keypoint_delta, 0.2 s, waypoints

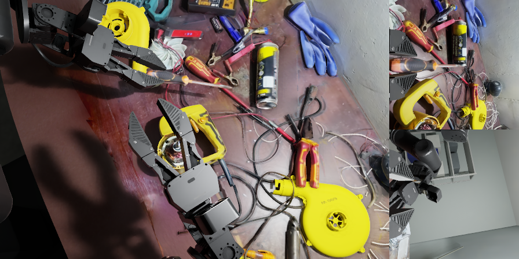R -79 521 201, -50 -16 85, 84 15 52, 47. L -82 661 345, 81 58 -9, -14 3 -99, 27. Camera 778, 0 95 31, 100 0 0

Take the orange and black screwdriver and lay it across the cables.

R492509496517458502514501506 L479546461509499565493502511
